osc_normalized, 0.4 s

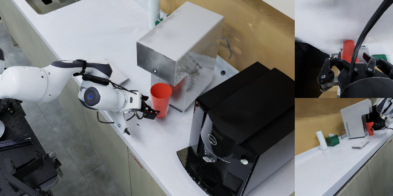R 619 -389 67, 76 -3 -65, 5 100 1, 84. Camera 79 -1126 1193, 37 53 -76, 82 -57 0

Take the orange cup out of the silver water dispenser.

[0.073, -0.004, -0.013, 0.000, 0.000, 0.000, -1.00]
